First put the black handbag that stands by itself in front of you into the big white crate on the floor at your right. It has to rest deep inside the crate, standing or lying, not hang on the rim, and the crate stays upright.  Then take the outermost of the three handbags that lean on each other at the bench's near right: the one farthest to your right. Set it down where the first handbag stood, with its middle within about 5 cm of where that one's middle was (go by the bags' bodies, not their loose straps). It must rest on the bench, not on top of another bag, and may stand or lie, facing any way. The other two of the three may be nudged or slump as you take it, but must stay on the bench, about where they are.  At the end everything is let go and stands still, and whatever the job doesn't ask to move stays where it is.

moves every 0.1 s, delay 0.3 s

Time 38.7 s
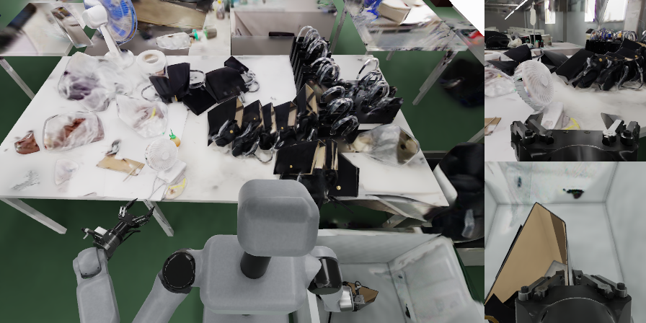C556 R674926291559580502503500400021e594782282 L400755370537528589592499462088e414732223

R499501500500500500534
R499501500500500500519
R499500500500500500507
hold
hold
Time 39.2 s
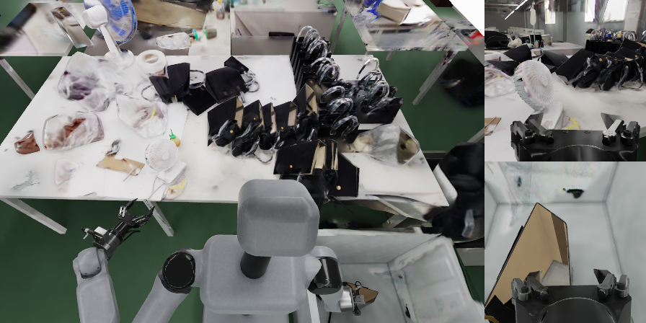C556 R674926291559581502503500400083e594782282 L400755370537528589592499462088e414732223

hold
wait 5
Re501500498
R501499499502500502500e502498492
R503496499504501503500e503496483
R509491499506502503500e505494476
